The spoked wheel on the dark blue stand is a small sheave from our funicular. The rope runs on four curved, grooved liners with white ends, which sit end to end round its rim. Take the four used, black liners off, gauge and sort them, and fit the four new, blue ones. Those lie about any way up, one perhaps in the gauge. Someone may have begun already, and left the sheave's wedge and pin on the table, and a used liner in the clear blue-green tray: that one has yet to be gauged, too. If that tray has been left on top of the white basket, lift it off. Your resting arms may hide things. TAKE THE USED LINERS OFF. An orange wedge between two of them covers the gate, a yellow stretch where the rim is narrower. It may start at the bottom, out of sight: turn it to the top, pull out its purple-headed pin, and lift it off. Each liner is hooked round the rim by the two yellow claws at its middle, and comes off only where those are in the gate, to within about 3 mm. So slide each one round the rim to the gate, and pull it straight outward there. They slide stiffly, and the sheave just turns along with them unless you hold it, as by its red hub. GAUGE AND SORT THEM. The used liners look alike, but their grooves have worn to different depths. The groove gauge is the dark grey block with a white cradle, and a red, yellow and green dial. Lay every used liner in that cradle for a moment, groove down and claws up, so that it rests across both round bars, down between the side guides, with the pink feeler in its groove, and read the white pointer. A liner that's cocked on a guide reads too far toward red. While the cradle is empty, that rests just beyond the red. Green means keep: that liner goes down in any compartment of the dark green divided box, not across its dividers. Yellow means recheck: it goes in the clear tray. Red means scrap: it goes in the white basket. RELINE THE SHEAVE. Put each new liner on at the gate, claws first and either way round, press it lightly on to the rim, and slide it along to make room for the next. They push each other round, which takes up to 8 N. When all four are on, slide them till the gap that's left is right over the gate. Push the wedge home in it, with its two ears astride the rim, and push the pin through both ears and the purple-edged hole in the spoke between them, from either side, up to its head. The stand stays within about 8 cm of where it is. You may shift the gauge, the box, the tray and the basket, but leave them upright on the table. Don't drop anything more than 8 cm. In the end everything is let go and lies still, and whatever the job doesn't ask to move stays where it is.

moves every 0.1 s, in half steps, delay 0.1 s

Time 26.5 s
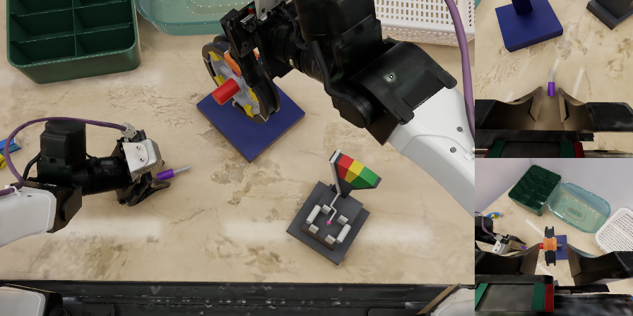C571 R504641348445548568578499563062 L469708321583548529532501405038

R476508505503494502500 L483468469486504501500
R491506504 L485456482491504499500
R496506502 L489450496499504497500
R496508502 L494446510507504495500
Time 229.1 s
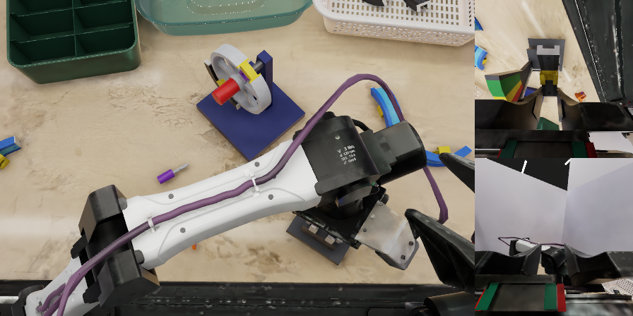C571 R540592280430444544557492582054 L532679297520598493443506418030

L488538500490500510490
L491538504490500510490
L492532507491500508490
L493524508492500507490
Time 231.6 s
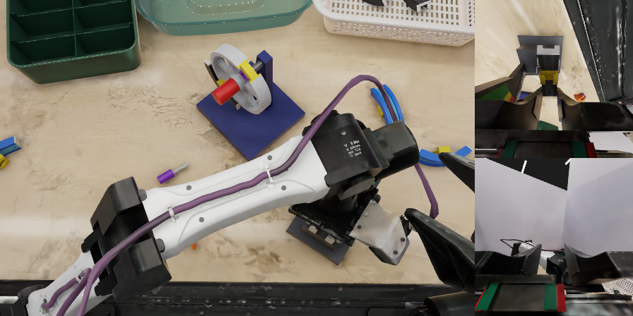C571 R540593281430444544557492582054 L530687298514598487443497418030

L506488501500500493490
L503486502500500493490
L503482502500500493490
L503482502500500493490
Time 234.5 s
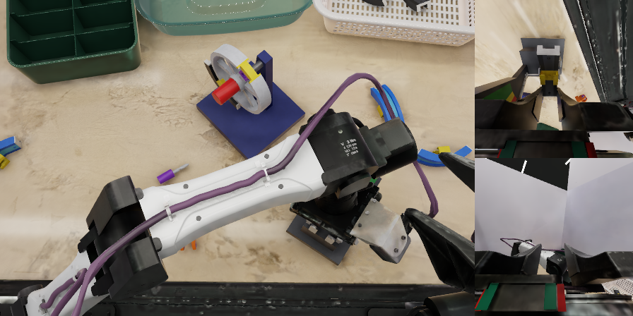C571 R540593281430444544557492582054 L531687298517598487442499418030

hold
hold
hold
hold
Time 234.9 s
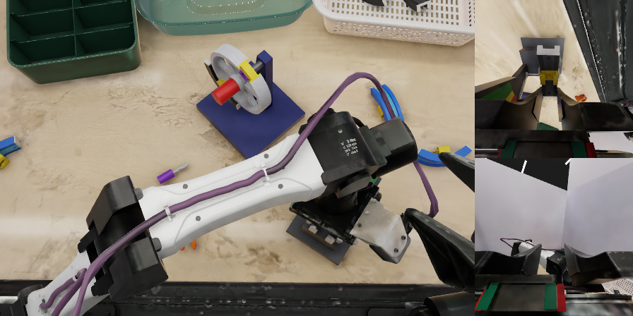C571 R540593281430444544557492582054 L531686298517598487442499418030

hold
L503502502
L505504503501500498490
L507510504
L505516503
L502520501
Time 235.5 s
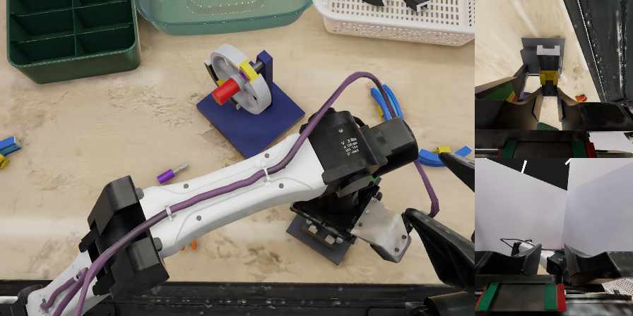C571 R540593281430444544557492582054 L531686298517598487442499418030

L498526499
L498526499
L498518499
L502506501501500498490
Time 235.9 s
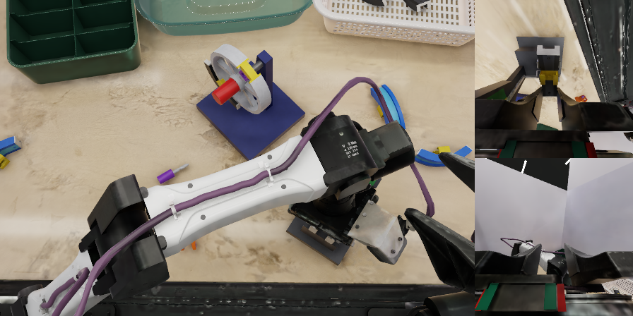C571 R540593281430444544557492582054 L530690298515598486442497418030

L502504501
L502502501
L503502499
L502502501
L502504501
L502502501
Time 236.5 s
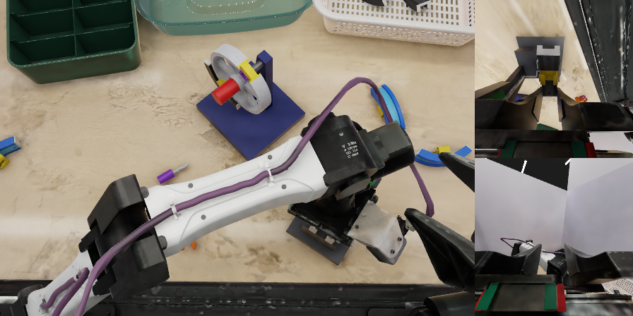C571 R540593281430444544557492582054 L530690298515598486442497418030

L502502501
hold
hold
L502502501500500500514
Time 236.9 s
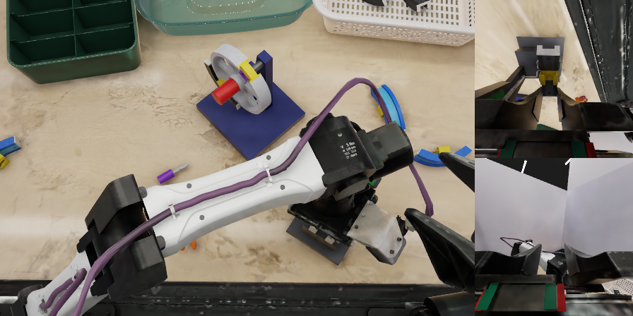C571 R540593281430444544557492582054 L530690298516598486442498418030

L500502500500500500513
L498500499500500500511
L494498499
L488488493499500506500
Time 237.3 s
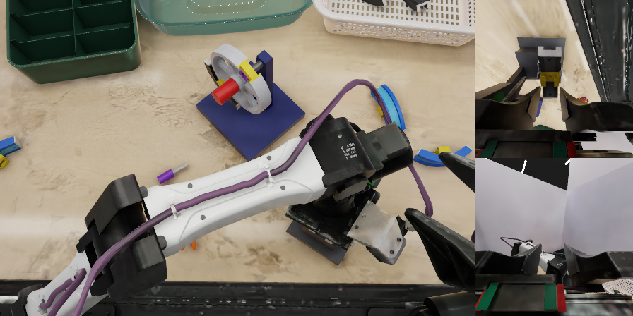C571 R540593281430444544557493582054 L531691298516598487442498418042

L484480488498500508500
L490462490498502503500
L499444490500504500500
L494432510503504490500
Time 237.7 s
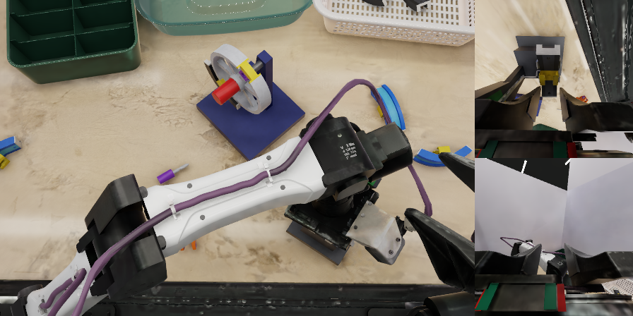C571 R540593281430444544557493582054 L530689298516598487442498418042

L481432528505504487500
L463454527504502493500
L460456521
L471458511
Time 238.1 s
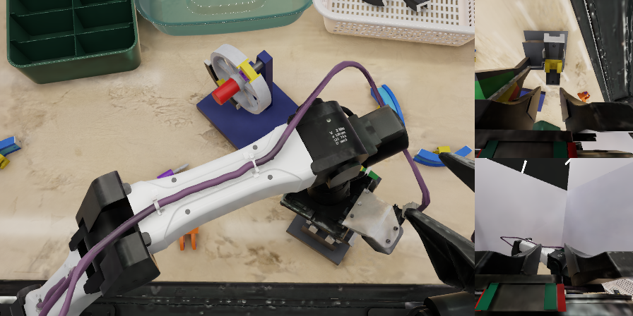C571 R540593281430444544557493582054 L528684302518598488442501418042

L481466501
L484472500500502496500
L481474501
L481472505
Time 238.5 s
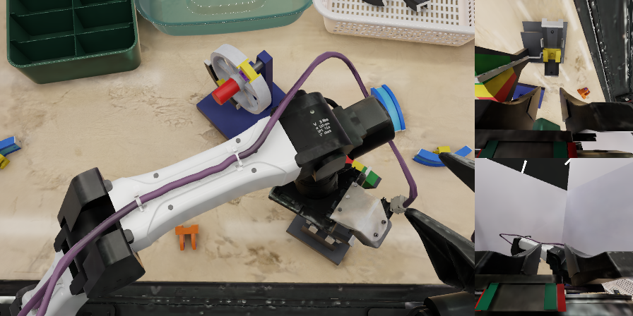C571 R540593281430444544557493582054 L525683303519598489442502419042

L486470501
L492468498
L497470494
L498474492
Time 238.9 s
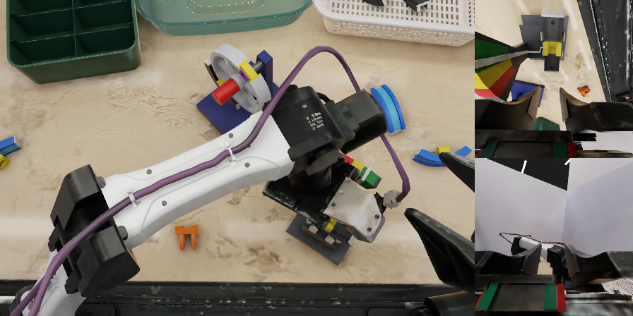C571 R540593281430444544557493582054 L523682305519598489443502418042

L498474492
L498474492
L500474493
L500482493
L500492493
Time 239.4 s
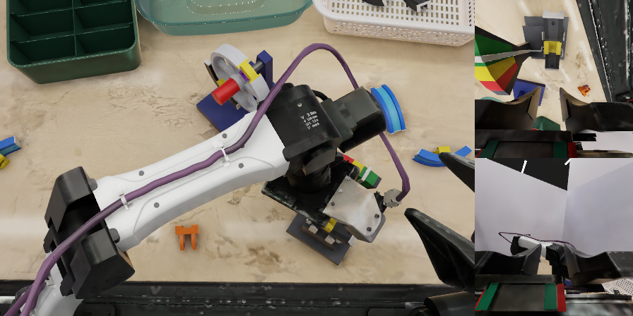C571 R540593281430444544557493582054 L523680305521597490442504418042

L500498493
L501500494
L502500497
hold
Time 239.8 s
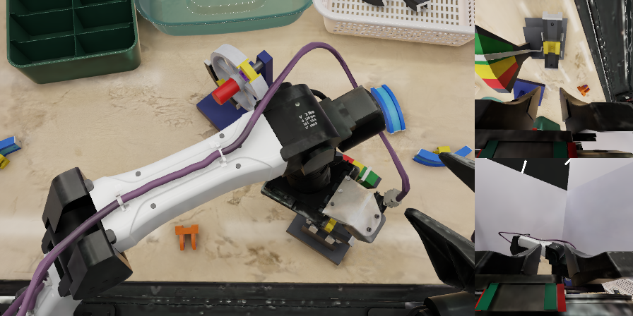C571 R540593281430444544557493582054 L523679304521597490442504418042

hold
hold
hold
hold
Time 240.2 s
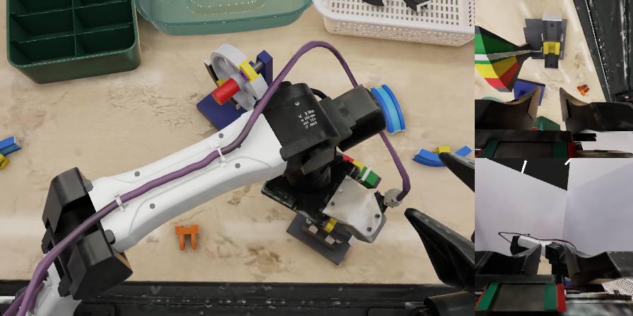C571 R540593281430444544557493582054 L523679304522597489442504418042

hold
L514502492496500495500
L527500481491500488500
L550496466482500476500
L565492455474502464500
L579488444469502457500
L580486433467502453500
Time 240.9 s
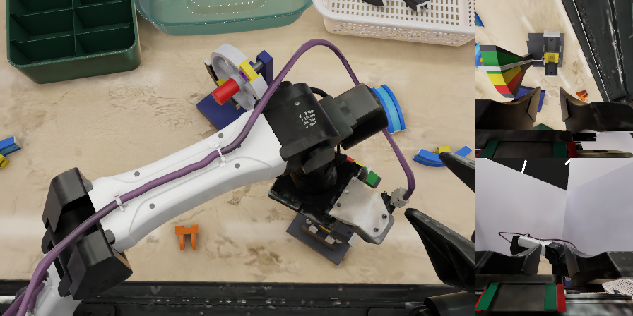C571 R540593281430444544557493582054 L528678301530594481441503419042

L580480429465502452500
L580472429466504450500
L570480439472502456500
L557494450476502465500
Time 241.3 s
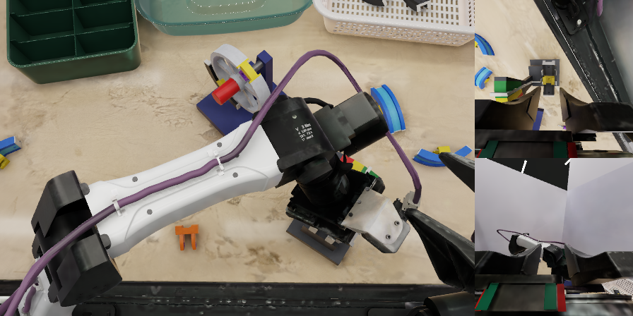C571 R540593281430444544557493582054 L536678292546583467440501420042

L543512469484500477500
L535524488490500485500
L532530497494498487500
L529536503495498493500
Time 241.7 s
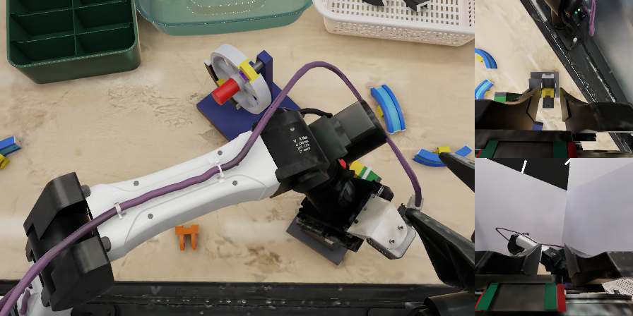C571 R540593281430444544557493582054 L541679289553576462439502420042

L522536501496498495500
L520540498494498499500
L516546496493498500500
L512550491492498502500
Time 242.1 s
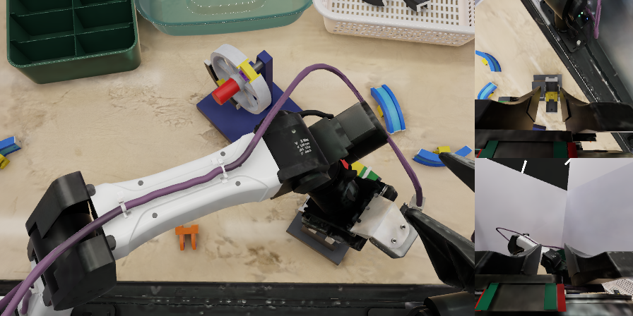C571 R540593281430444544557493582054 L544680289556574462439505421042

L510552490494498503500
L507550488493498505500
L505548487493498505500
L504548486493498505500
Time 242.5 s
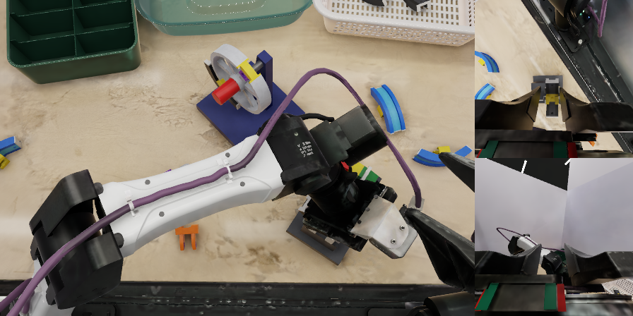C571 R540593281430444544557493582054 L544683289556574462439505421042

L502546485493498505500
L504540486493498505500
L505534487493498505500
L505532487494498503500
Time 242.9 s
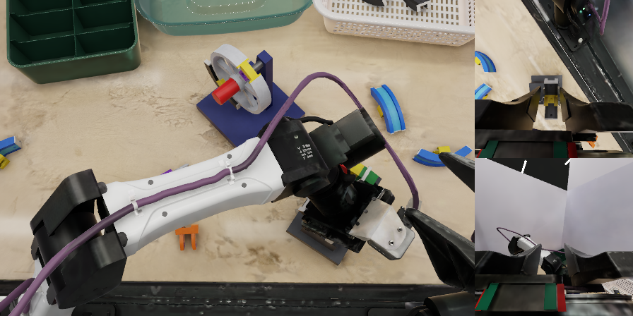C571 R540593281430444544557493582054 L544685289555574461439504421042

L505532487494498503500
L505530487494498503500
L504528489494498503500
L502518492
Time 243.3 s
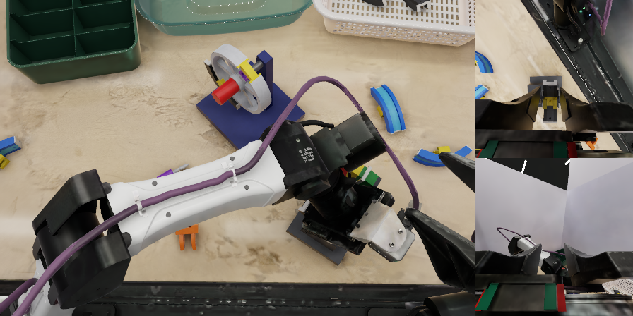C571 R540593281430444544557493582054 L544687288555574461440503420042

L501508498
hold
L502496501
hold
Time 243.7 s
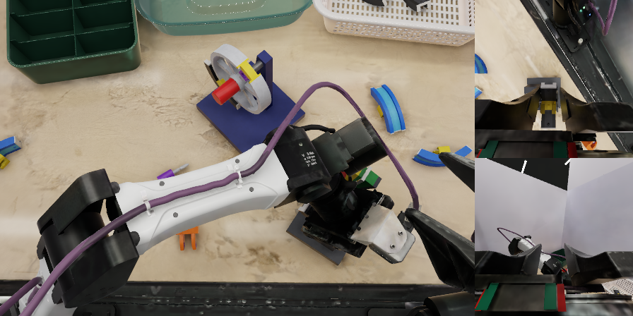C571 R540593281430444544557493582054 L544690287554574460440500420042

hold
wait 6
L497498501502500501474
L497498501502500501474
L497498501502500501481
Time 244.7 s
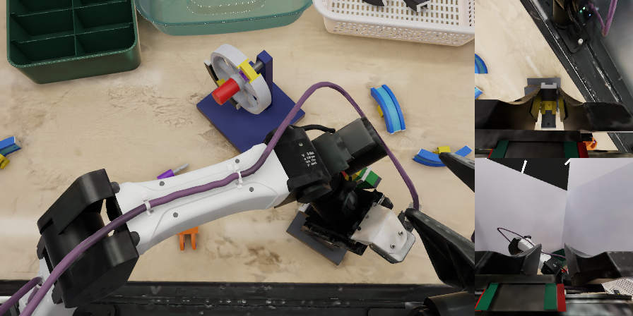C571 R540593281430444544557493582054 L545690287555573460440500420033

L497498498499500502486
L497498498499500502486
L497498498499500502486
L497498498
L497498498
L497498498
L497498498
hold
R501498514497504501500 L495496497499500502490
R503496527495510501500 L492494498500500504490
R492486553487512499500 L487484495499500506490
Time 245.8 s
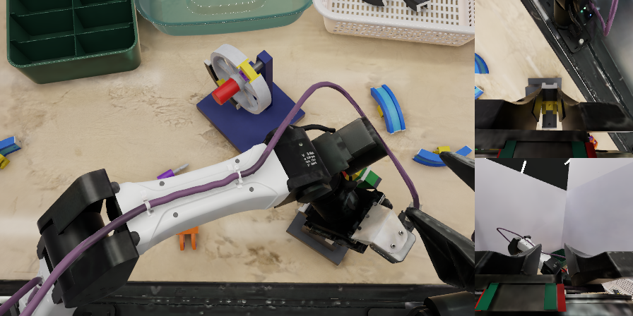C571 R540592281430444545558493581054 L545690288555573460440501420030

R483476573481510496500 L483472490497500510490
R483476578481512493500 L481468489497500510490
R478484589477514491500 L484454488497498505490
R473486583477512491500 L489448487
